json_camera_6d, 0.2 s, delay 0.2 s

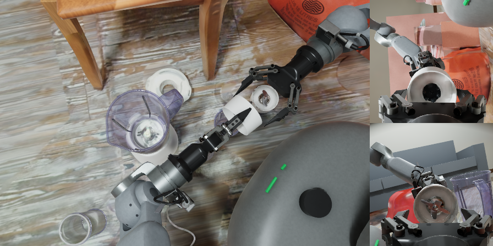R 144 -29 707, -76 64 -12, -63 -69 35, 95. L 128 -20 701, 76 -64 13, -6 13 99, 88. Camera 1007, 0 -19 -98
{"right": {"position": [0.144, -0.029, 0.707], "rotation": [-0.143, -0.343, -0.928, -0.632, -0.690, 0.353], "gripper": 0.095}, "left": {"position": [0.128, -0.020, 0.701], "rotation": [0.650, 0.758, -0.055, -0.064, 0.127, 0.990], "gripper": 0.088}}

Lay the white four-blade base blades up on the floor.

{"right": {"position": [0.126, -0.017, 0.700], "rotation": [-0.134, -0.346, -0.929, -0.633, -0.691, 0.349], "gripper": 0.092}, "left": {"position": [0.128, -0.020, 0.701], "rotation": [0.650, 0.758, -0.054, -0.064, 0.126, 0.990], "gripper": 0.047}}
